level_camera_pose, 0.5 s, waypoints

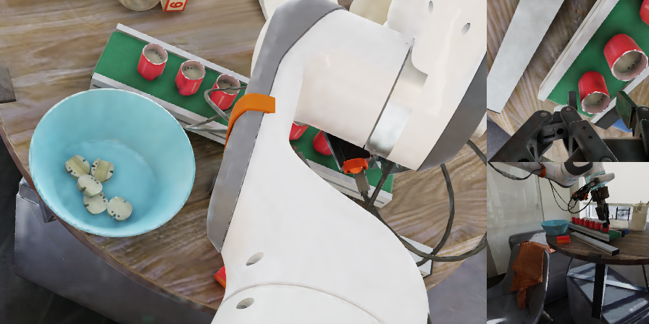R 371 633 384, 25 96 7, -29 0 96, 47. Camera 711, 28 85 45, 95 -31 0
R593658346525596507471500596047

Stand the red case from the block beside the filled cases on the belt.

R593648338525597507472501596046
